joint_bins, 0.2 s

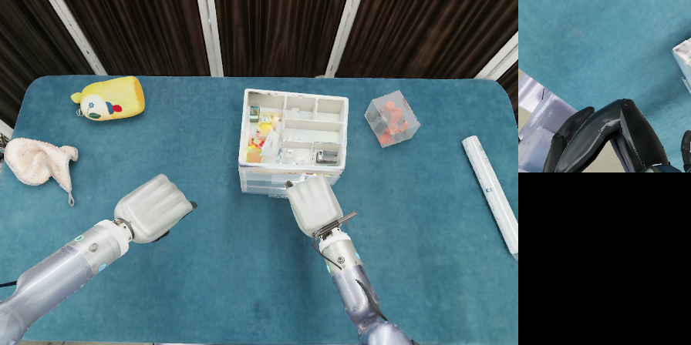R joints 21 -108 47 -102 -44 39 -107, 450 -104 141, 10 35 -93, 86 44 26, 39, tips -26 96 113, -44 129 133, -38 81 81, -50 80 67, -57 81 48. L joints -52 -48 -23 -120 32 25 62, 386 141 223, -17 -18 -97, 74 -68 -1, 27, tips 14 94 114, 35 119 141, 32 78 86, 43 79 71, 57 78 60. Camera 244 -17 863, 36 0 -93, 2 -100 0

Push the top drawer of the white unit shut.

131 129 129 131 129 127 130 102 128 128 128 128 128 128 128 128 128 128 128 128 128 128 128 128 128 128 128 128 128 128 88 128 128 128 128 128 128 128 128 128 128 128 128 128 128 128
